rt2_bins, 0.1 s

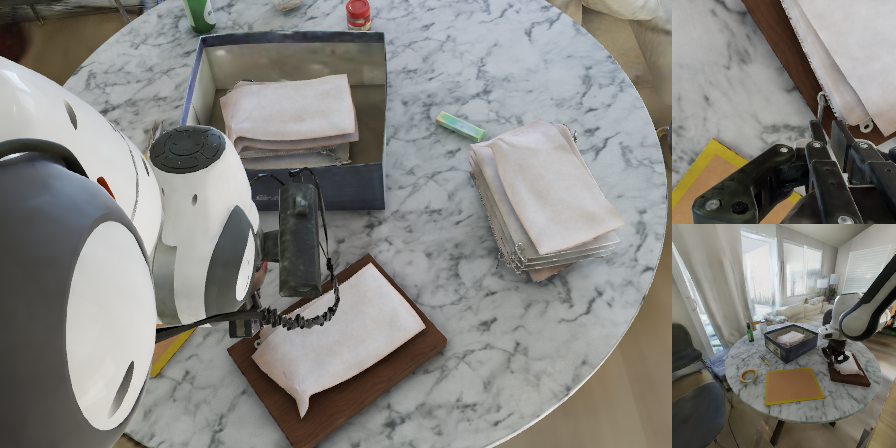R 377 6 64, 0 1 -100, -100 -9 0, 14. Camera -10 -192 869, 55 10 -83, 5 -99 -9

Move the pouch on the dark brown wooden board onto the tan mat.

0 128 128 126 128 128 128 213
